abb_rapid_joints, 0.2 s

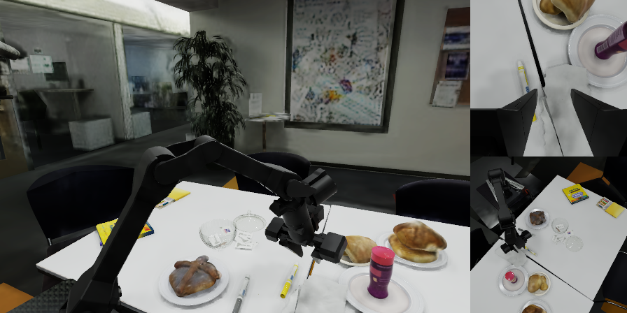R joints -33 123 92 -36 -6 -23, 432 -255 102, 39 -12 -91, -15 -99 7, 43. Camera -165 -434 538, 80 53 -28, 54 -84 -2
MoveAbsJ [-32.6,123.2,92.4,-35.6,-6.3,-23.5], vmax, fine, tool0;
g_MoveTo 43.3;

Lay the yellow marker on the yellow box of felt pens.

MoveAbsJ [-29.8,124.8,95.0,-45.8,-8.0,-32.0], vmax, fine, tool0;
